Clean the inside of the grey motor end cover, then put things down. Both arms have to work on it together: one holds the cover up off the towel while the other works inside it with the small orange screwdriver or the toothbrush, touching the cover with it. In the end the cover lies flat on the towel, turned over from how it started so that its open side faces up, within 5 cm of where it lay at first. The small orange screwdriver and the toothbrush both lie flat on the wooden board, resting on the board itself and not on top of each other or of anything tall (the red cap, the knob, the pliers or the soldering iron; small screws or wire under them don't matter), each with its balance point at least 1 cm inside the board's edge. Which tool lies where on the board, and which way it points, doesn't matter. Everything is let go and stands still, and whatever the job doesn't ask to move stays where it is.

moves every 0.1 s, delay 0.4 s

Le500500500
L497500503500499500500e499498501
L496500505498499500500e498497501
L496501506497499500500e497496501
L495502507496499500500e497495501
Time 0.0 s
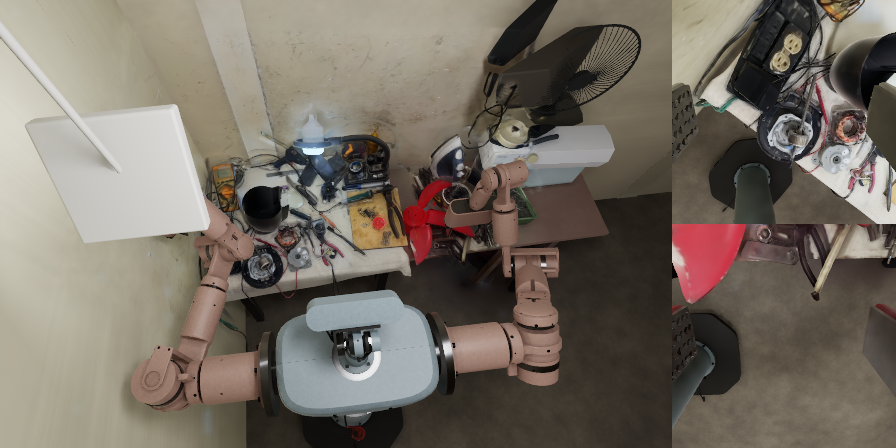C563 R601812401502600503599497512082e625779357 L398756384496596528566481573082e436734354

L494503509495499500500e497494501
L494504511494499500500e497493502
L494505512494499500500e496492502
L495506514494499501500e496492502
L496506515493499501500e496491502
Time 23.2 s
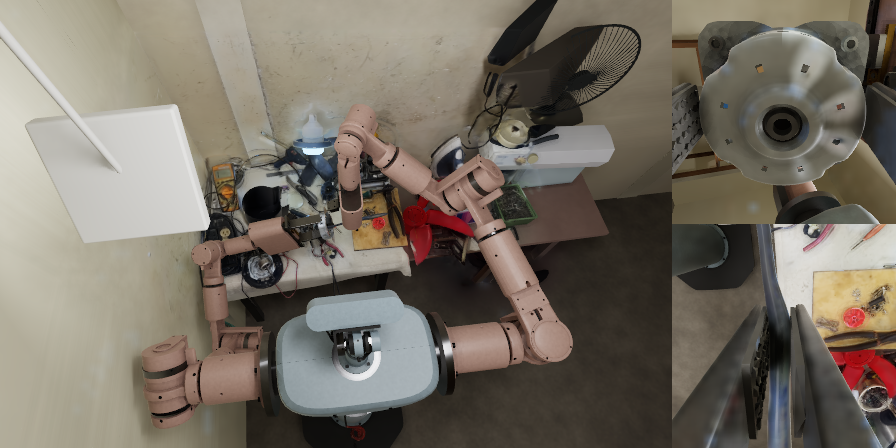C563 R508749379502600500493500600009e565700367 L490753378596474511474403498075e416803306

R499504509
R500507508
R501510504
R502511500
R502509496
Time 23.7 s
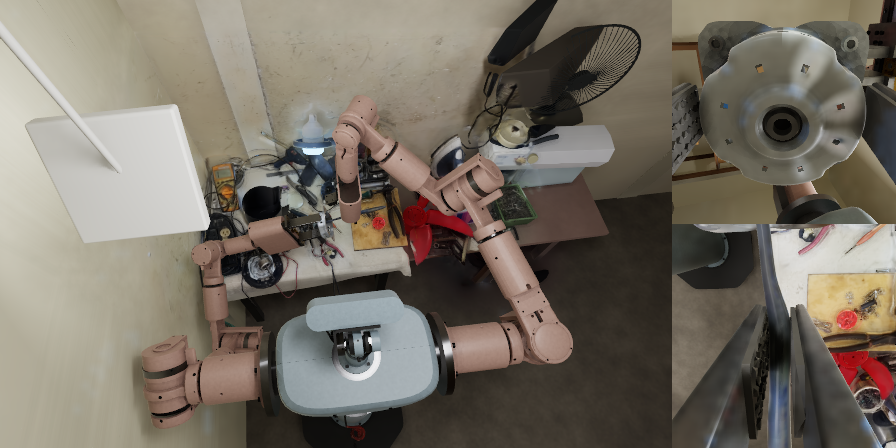C563 R507748383502600500491501600009e564698366 L489753379596474512474403498075e416803306

R502507493e507503504
R501504490e506501503
R500501490
R499496491
R498493491
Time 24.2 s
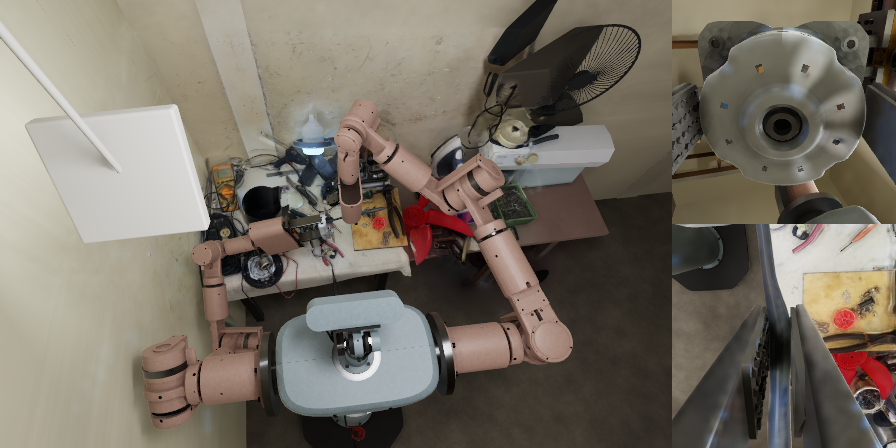C563 R508752383502600501494499600009e566700367 L490754378596475511475403498075e416803306

R497490495
R496490499
R496491504
R496492507
R500499505
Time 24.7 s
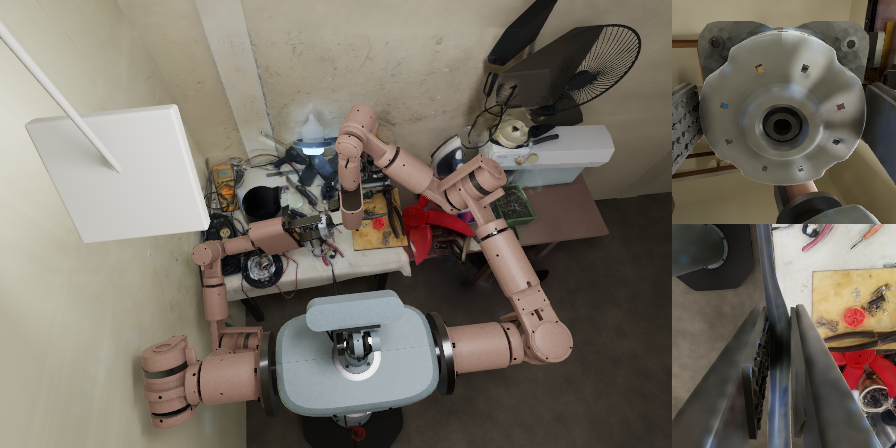C563 R508751379502600500493500600009e567700368 L490753378596474511474403498075e416803306

R504507502
R512500501
R518490502
R527482504
R533478504
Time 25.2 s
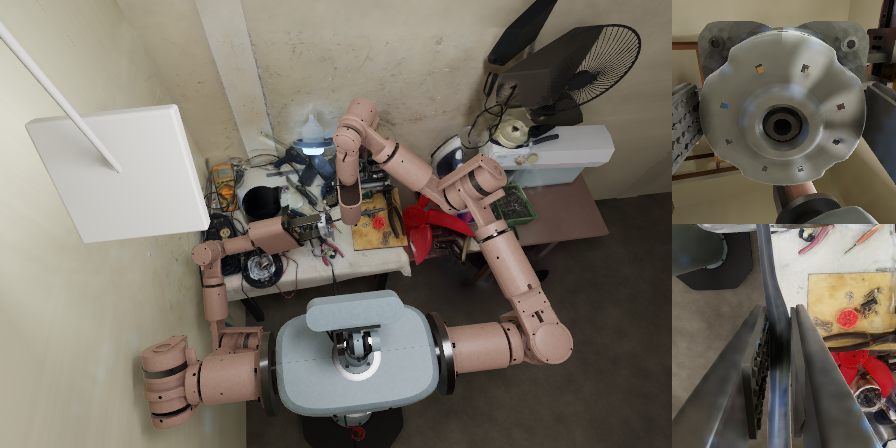C563 R507748380501600501492499600009e567696367 L490753379596475511475403498075e416803306

R521486503e519489504
R507495502e508493500
hold
hold
hold
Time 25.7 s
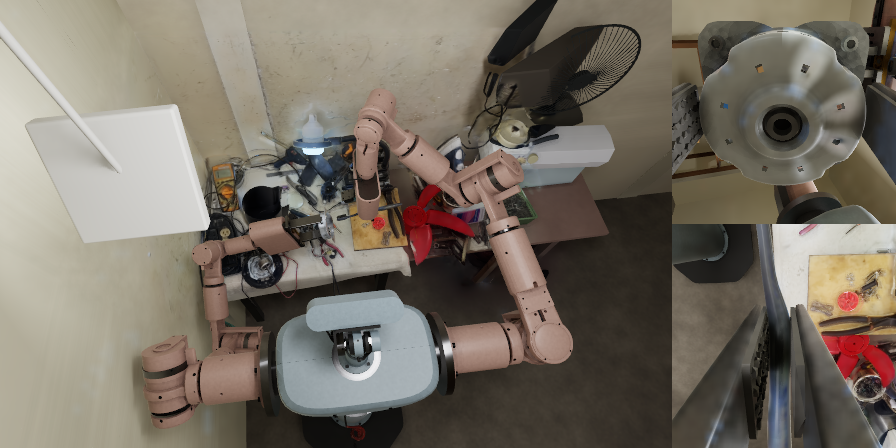C563 R519742382501600500492500600009e574696370 L490753378596475511475403498075e416803306

R499503502500501500493e500503501
R496511508500506501493e499510503
R492522515501513502493e498519506
R488533522502518503493e497529508
R486543528502523504493e497538508
R486551531502527504493e497544508
